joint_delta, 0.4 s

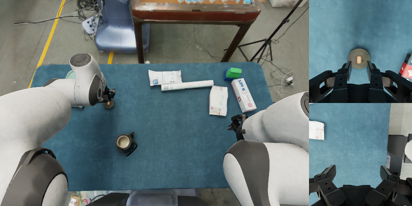R joints 0 -41 0 -153 -1 112 45, 331 -254 313, 1 -1 -100, -100 -1 -1, 85. L joints -4 21 6 -123 -2 144 129, 567 267 88, -1 2 -100, -15 99 2, 30. Camera 234 4 876, 38 1 -93, 4 -100 0

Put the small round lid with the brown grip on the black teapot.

L510511491505487512521499
